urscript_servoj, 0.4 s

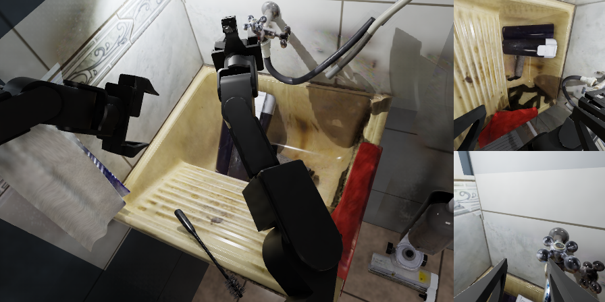R joints -88 -8 63 -41 -62 -20 16, 740 122 552, 91 42 1, 42 -91 -1, 44. L joints -16 -171 8 95 -91 34 10, 471 201 545, 57 -2 -82, 82 2 57, 99. Camera 211 -217 986, 44 41 -80, 43 -88 -21
servoj([-1.5337, -0.1348, 1.1030, -0.7134, -1.0863, -0.3430, 0.2741]) # right
rq_move(142) # right
servoj([-0.2863, -2.9924, 0.1413, 1.6592, -1.5834, 0.6016, 0.1724]) # left
rq_move(3) # left

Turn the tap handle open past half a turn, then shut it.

servoj([-1.5069, -0.0595, 1.1053, -0.9027, -1.0788, -0.4115, 0.3265]) # right
rq_move(107) # right
servoj([-0.2868, -2.9984, 0.1443, 1.6596, -1.5756, 0.6006, 0.1754]) # left
